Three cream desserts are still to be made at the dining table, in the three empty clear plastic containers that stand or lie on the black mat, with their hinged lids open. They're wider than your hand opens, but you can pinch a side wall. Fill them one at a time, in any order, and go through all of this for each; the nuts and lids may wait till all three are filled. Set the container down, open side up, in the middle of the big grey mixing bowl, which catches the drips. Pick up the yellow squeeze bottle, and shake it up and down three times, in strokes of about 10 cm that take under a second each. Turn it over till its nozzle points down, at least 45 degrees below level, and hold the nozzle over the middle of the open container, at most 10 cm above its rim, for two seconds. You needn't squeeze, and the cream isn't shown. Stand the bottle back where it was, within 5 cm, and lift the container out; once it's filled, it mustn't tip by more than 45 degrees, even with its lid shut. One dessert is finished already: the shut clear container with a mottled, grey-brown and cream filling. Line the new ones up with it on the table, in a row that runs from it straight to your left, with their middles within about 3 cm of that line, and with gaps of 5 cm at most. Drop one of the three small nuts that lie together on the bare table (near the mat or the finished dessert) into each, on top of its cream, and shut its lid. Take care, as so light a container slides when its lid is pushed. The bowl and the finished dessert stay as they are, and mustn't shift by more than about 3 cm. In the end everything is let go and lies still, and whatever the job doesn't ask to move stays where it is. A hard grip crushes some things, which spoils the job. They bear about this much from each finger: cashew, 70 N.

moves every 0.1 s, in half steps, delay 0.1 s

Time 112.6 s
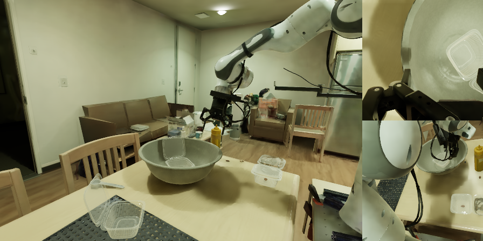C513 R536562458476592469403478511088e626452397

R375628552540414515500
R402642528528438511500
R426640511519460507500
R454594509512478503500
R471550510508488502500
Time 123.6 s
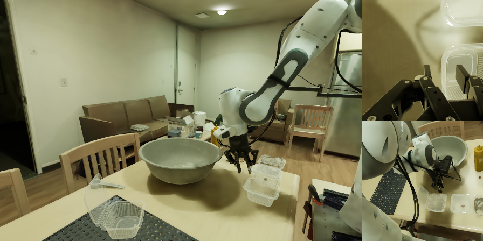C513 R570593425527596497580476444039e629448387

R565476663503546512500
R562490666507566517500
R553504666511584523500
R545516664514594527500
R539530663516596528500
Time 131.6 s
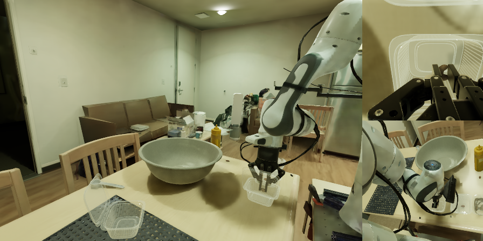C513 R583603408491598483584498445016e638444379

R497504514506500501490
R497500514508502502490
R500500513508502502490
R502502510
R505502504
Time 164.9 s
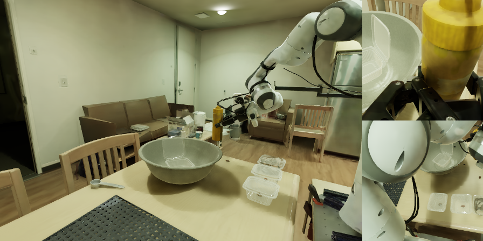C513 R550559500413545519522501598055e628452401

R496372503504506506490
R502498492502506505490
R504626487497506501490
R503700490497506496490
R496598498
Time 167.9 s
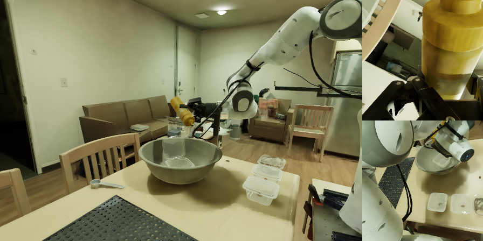C513 R498536468400505505493417445054e617454395

R409560463619470498490
R407584457613470497490
R425594466580478496490
R444596477552486498490
R466564492529494501490
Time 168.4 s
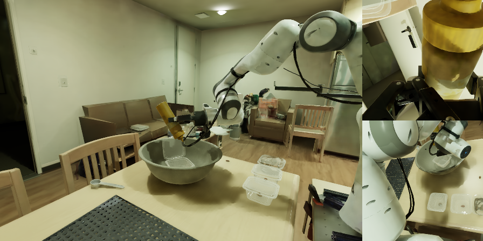C513 R486547461401508491505464407054e606462398

R479532501516498503490
R484502506511500505490
R488486507509502504490
R489484508508504506490
R492486507507504503490
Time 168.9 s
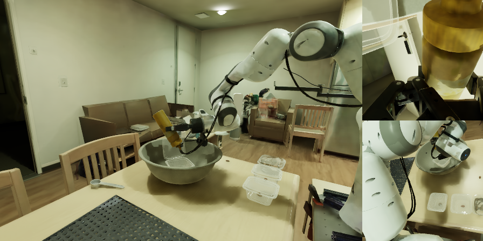C513 R482557459401511488509473404054e600467400

R493490505505504503490
R495494502
hold
hold
hold
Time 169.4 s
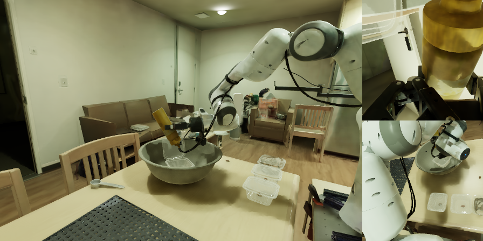C513 R481555460401509489508476403054e600467400

hold
hold
R504504502
R504504502
R504502502
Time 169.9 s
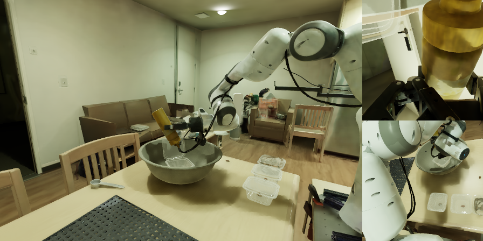C513 R481555460401509489508476403054e600467399

hold
hold
hold
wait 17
R505476503497500501490
R512450508496500500490
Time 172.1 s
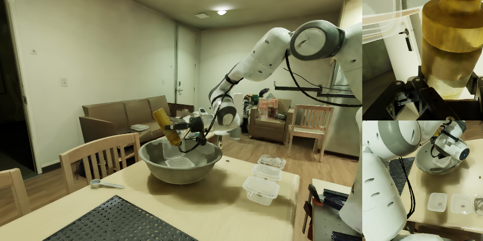C513 R482555460401509490508476403054e601466399

R544418528472508502490
R577396546450512502490
R607406559419520503490
R624424565398526504490
R630452566385530504490
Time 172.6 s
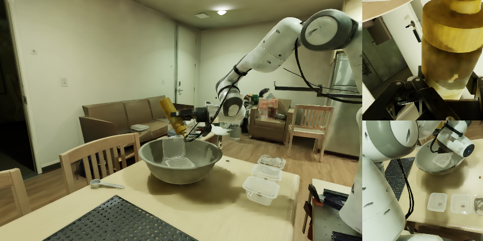C513 R490541468400505496500451413054e609460398

R630474561379532506490
R627486559377534507490
R623492562376536509490
R622496566375536510490
R621498567375536510490
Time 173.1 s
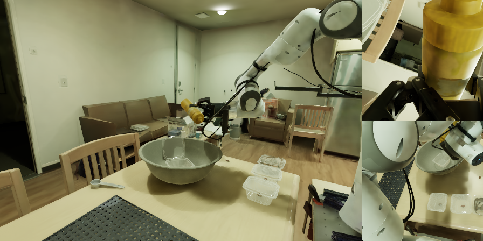C513 R514538481401508514489404474054e623452397

R618512568375536510490
R615524565376536509490
R604548560376534509490
R594566554376534509490
R577590546376534509490
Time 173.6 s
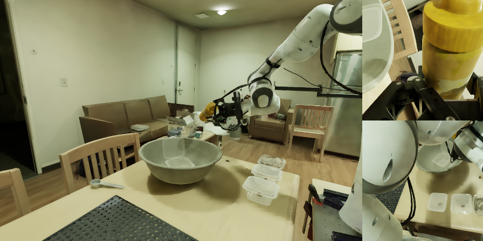C513 R536543494406521528497415553054e631449396

R564608542376534509490
R546636538378534508490
R534656536379532506490
R517662533405524503490
R502660532429518504490
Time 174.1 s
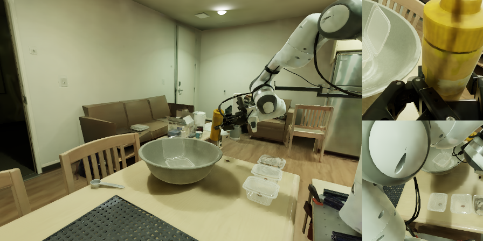C513 R549564498411538527518475595054e627453402

R491638527456508503490
R486616524475502506490e451570578
R483584525486502506490e466558566
R483558525494502508490
R485538526496500509490
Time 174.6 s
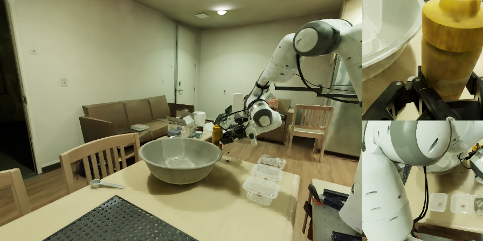C513 R551586498414545522524498597054e618462412

R484526523498500508490
R487516523500500509490
R488510521500500509490
R487506518500498509490
R489504517501498507490
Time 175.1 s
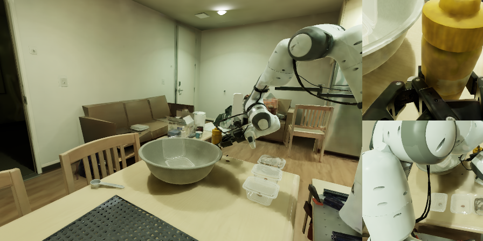C513 R550591499414546522525500597054e615465415

R489504517501498507490
R489504517501498507490
R491506514501498507490
R495506511
R497504505
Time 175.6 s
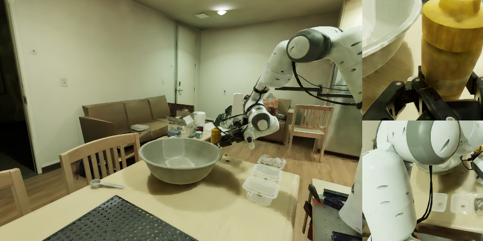C513 R549591501412543522524501597054e615466417

hold
hold
R500502496
R502502496
R502502496
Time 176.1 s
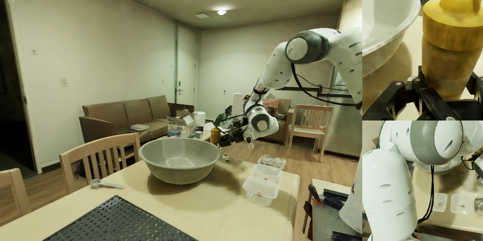C513 R549591502412542521524500597054e615467418

R502502496
R502502496
R502502496
R502502496
R502502496
R502502496499502497534
R504502497499502497534
R532488489499502497534
R562472483501500498527
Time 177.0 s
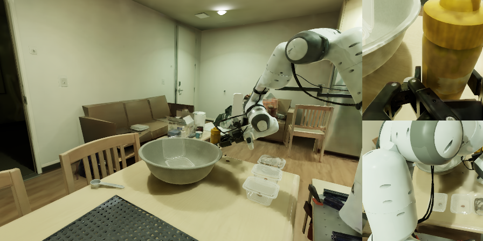C513 R549591502412542521524500597061e615467418

R605444467500494496517
R637416451501486494508
R630392421502466487500
R608380397502448483500
R553384368504428473500
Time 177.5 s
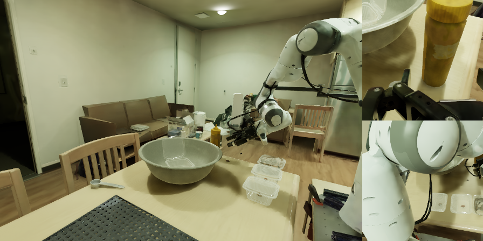C513 R568585496414549514514496599088e624460413

R509392353506414465500
R464410349515406460500
R438426352520404459500
R416442366528402460500
R406454386535404464500
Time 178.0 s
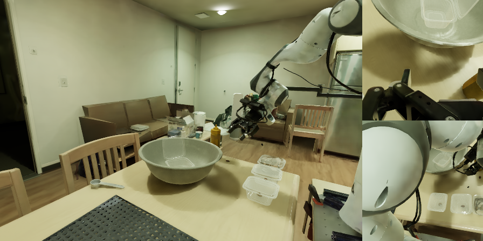C513 R566569470431567473455489589088e636449399

R391464423542404469500
R379472452546404474500
R372486502552404481500
R368502543554402486500
R370534575554400495500
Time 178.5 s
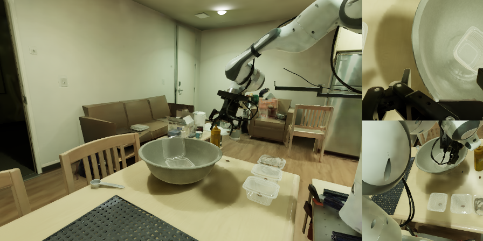C513 R543561454464585462410480539088e630449393

R374558590552398498500
R384600579545404504500
R391630565541414507500
R417642542530438506500
R440640522521458502500
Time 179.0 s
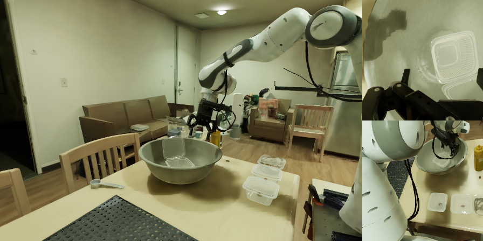C513 R521573462479594473407473477088e611460401

R465592517513478500500
R481546517507488499500e478530523
R488508521504494500500e495512515
R494490522
R499490524
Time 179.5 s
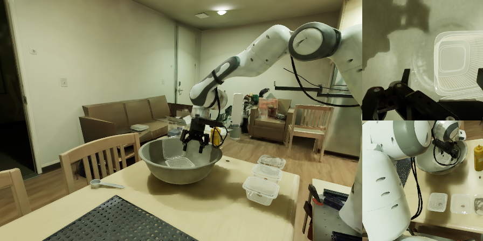C513 R516589461482595475411473463088e602468404

R504494520
R503498512
R502500505
hold
hold
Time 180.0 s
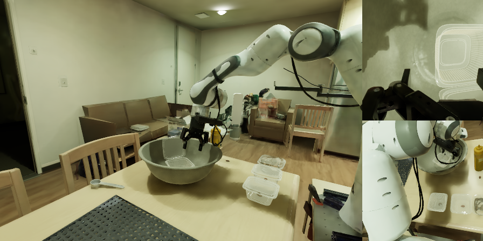C513 R516588464482596477411474462088e603468405

hold
hold
hold
R496522494500502500460
R493542488500500500460
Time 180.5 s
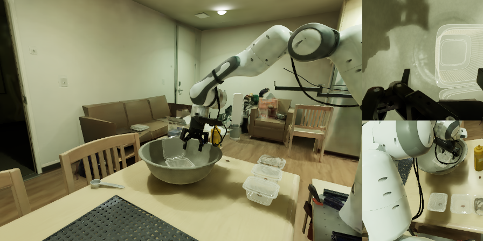C513 R516588464482596477411474461087e602469406

R486568482500500500460
R481586480502500501462
R478584485501500503472
R477572489503502504482
R478550496502502505492
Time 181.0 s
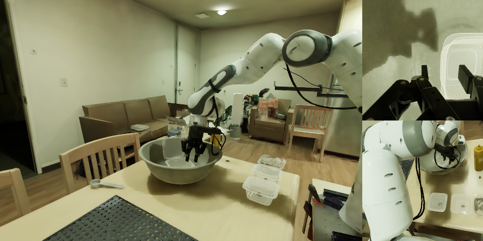C513 R515599460485596476411476460046e599472407

R480534499504502506500
R483516503504502506500
R485506504503502508500
R488502503503502508500
R489500504504502506500
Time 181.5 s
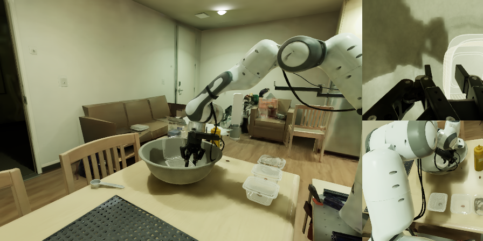C513 R514606459486596475411477461037e596476408

R490500502504500506500
R492500503504500506500
R493502501
hold
R502502496
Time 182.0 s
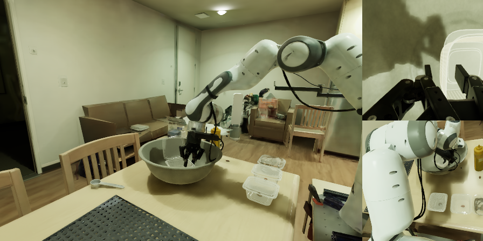C513 R512606460483596476412474461037e596477408

R504502495
R505500498
R507498499
R506498501
R504496500
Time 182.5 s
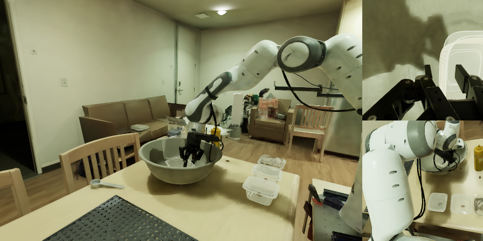C513 R512606459483596477412474460037e596477408

R503496499
R503496499
R501496498
R501496498498500499463
R501496498498500499463
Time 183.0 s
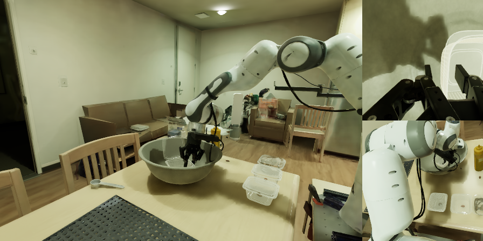C513 R512607460483596477412475460036e596477408

R501496498498500499466
R501496498498500499476
R503498499498500499486
hold
R504500497
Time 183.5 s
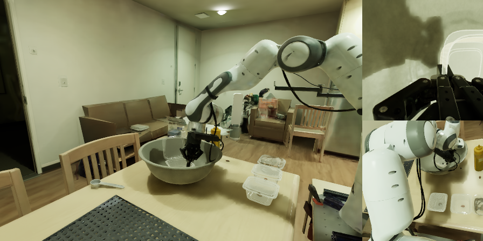C513 R512606460482596477412475460003e596476408

R502500496
hold
hold
hold
hold
hold
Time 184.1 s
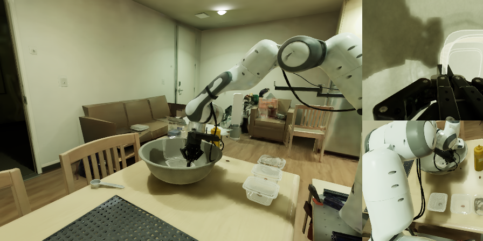C513 R512606459483596477412475460003e596476408

R499470502
R499440502
R503390493500492500497
R510352485502484501497
R525334461503458499497
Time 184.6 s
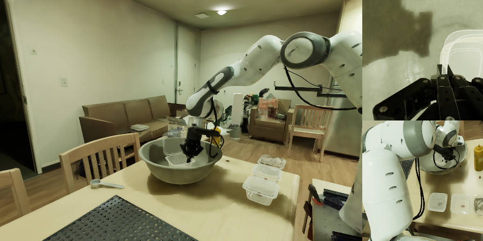C513 R512600459482595475412473460003e598474407

R540330440504436497497
R559348411505412498497
R569368395504398500497
R578400376504390500497
R584424363504386500497
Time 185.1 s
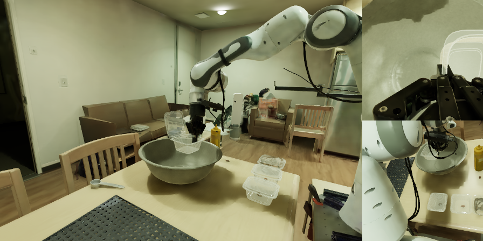C513 R519567445496595469440473425003e611459398

R590462355505386503497
R593490350505384503497
R594526352505384503497
R594550357505384503497
R589574367505384504497
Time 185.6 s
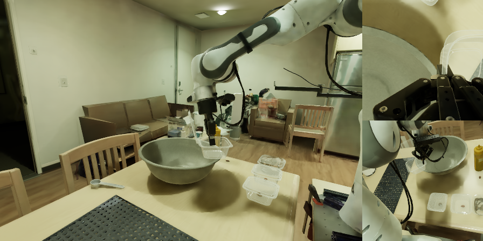C513 R533560419515595472498472404003e621450387

R579590378505384507497
R568612393505388509497
R558624404504392511497
R539636430504414511497
R524642451504436511497
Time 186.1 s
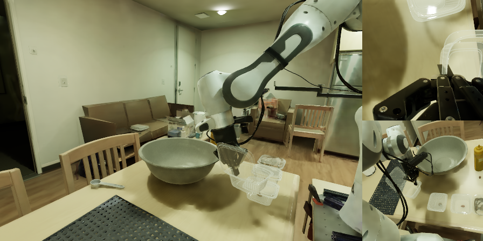C513 R551580391532594489564470430003e625448379

R503628479502460510497
R487614496502476510497
R475590506501486507497
R470570508503490508497
R468552507503492508497
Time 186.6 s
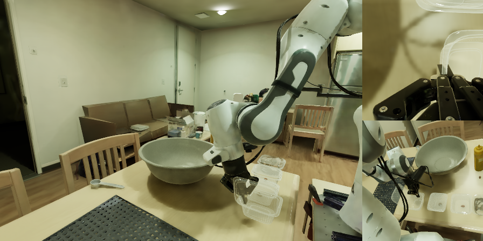C513 R557600386533594496577471444003e617451379

R465538508502494510497
R465526508502496510497
R465516508503496508497
R467510508503496508497
R467508508503496508497
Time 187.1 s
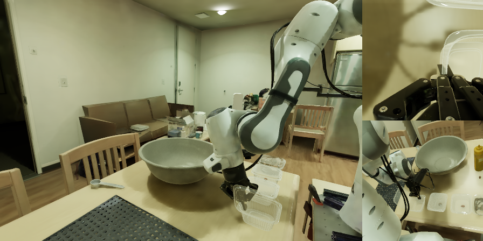C513 R557605386533594496578471445003e613453381

R467508508503496508497
R467508508503496508497
R470508508502498505497
R479508506
R488506503
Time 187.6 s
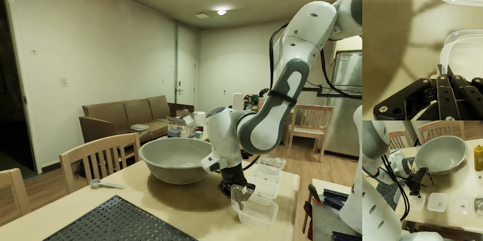C513 R554606387530595497580473446003e612454381

R495504502
hold
hold
R503496499
R503496499
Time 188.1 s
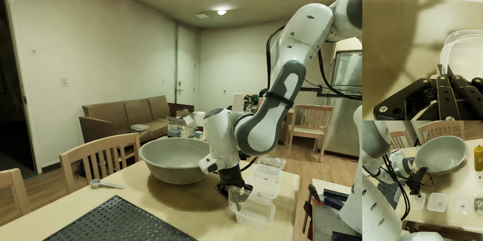C513 R552607387530595497580473446003e611455381

R503496499
R503496499
R503496499
R503496499
R503496499
R503496499500500500536
R503496499500500500536
R493466501500500500533
R486438502500500500524
R489414514500502500515
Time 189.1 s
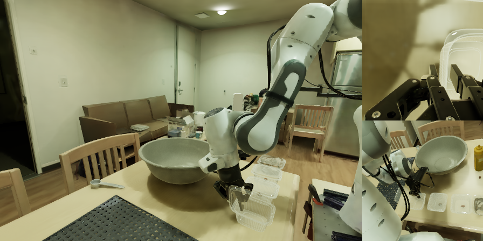C513 R552605387529596497580474446029e612454381

R493398523500504500505
R522398560500522504500
R550402593502538510500
R570424627504562515500
R583442645504578520500
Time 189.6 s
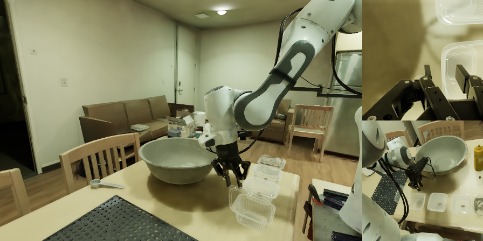C513 R551589398525597498574480436038e624448380

R578464651507588523500
R564482653508592529500
R547498654510594529500
R536510655510594529500
R527518660510596529500
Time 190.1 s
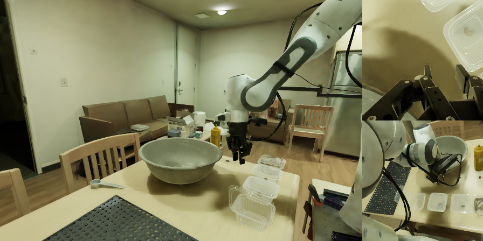C513 R563583428510599495536492407038e637445382

R520524665508596529500
R517532671509596527500
R515538676510594525500
R510548681509584522500
R508556684508574520500
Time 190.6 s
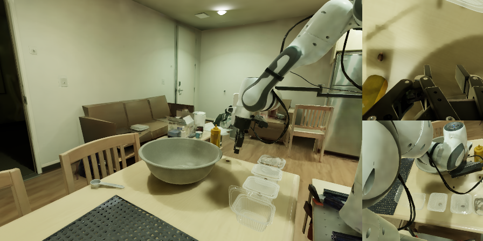C513 R570584462488599504470501404038e635447390

R506568661506552512500
R503578639502534505500
R496566591501516503500
R489548555
R486530529
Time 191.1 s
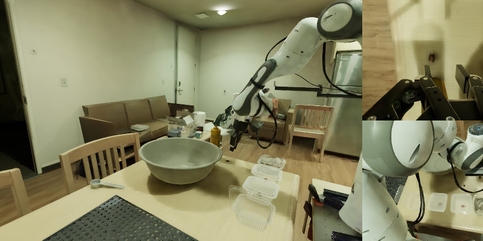C513 R574593486484598511443500418038e625453402

R486516515
R488510510
R494510508
R499510506
R500508504
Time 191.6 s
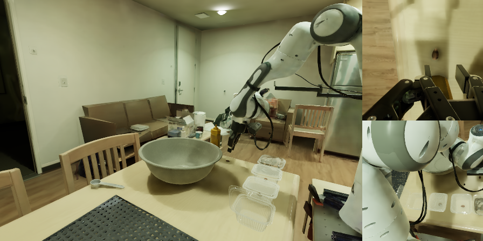C513 R572595489483598512444500417038e623456405

R501504503
hold
hold
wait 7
R497520501
R494542504
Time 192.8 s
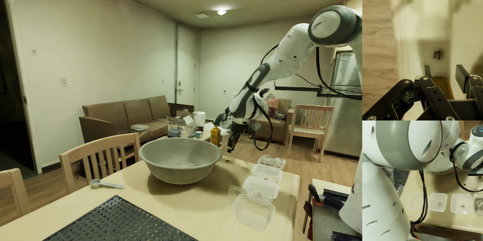C513 R572596489483598512444500417038e622457406

R493558505
R493570510
R492564512
R491556514
R491542514
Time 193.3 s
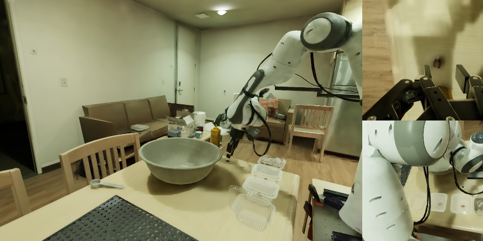C513 R571605489483598511444500417038e619460410

R491532514
R494524513
R495520511
R496518509
R497516507
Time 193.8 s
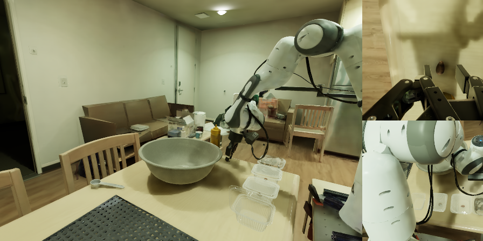C513 R570609490483598511444500417038e616463414

R497514505
R497510505
R500508504
R500508504
R500508504
R498506504
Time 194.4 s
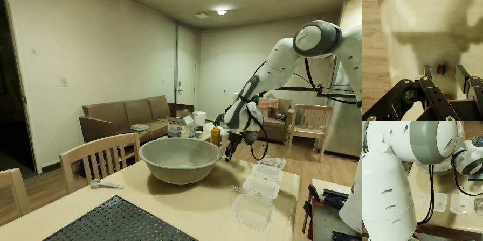C513 R570610490483598511444500417038e616464414

R498506504
hold
hold
hold
hold
